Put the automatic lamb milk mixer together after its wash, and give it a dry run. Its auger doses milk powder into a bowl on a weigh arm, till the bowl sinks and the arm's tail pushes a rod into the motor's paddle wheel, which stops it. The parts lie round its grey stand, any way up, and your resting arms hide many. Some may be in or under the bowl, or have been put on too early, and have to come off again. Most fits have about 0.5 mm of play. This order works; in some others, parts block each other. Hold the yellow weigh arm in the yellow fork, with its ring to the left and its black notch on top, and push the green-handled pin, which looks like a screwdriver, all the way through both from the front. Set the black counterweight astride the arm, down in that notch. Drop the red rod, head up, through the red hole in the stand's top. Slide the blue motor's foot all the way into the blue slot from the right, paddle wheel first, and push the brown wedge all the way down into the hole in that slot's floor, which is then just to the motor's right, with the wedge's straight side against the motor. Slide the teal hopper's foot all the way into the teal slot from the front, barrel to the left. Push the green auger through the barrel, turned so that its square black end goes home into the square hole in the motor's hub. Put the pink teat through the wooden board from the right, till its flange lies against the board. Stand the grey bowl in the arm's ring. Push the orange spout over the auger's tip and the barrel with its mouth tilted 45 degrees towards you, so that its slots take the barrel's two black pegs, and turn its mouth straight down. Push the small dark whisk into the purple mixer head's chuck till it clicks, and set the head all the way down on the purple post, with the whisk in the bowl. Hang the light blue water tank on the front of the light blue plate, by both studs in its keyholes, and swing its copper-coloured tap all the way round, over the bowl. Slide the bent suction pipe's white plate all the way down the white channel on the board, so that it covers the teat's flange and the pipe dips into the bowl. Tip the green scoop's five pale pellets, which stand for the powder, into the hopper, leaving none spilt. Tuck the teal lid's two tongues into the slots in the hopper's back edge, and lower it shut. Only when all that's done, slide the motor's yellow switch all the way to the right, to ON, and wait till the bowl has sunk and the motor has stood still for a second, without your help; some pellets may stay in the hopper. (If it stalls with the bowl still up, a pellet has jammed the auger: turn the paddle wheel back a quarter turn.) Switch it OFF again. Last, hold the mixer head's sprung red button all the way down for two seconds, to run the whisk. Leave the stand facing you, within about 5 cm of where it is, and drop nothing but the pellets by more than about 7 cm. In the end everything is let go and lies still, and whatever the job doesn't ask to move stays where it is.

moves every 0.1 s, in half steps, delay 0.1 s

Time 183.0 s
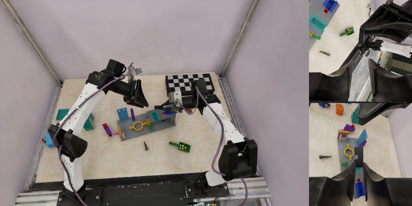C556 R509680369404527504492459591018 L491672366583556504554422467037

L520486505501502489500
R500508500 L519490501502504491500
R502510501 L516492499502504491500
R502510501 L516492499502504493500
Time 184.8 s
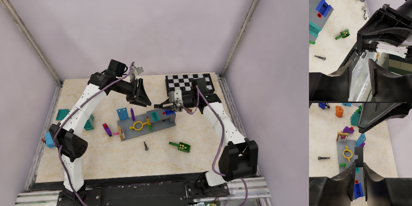C556 R509679369403526503492457590018 L494670366586551503549419467037

L523524501
L528520502
L527514507
L524512510
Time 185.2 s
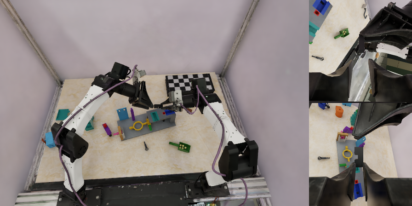C556 R509679369403526503492457590018 L497674365586551501549418469037

L518508511504496501500
L516510512504496501500
L517512514505496503500
L516516512503496503500
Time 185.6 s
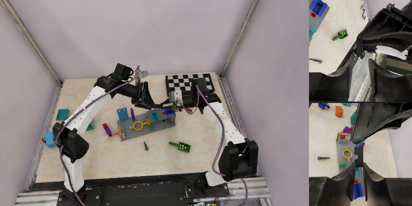C556 R509679369403526503492457590018 L499675365587550501548418469037

L518516511503496503500
L517518514503496503500
L513520515503496503500
L508520514501496504500
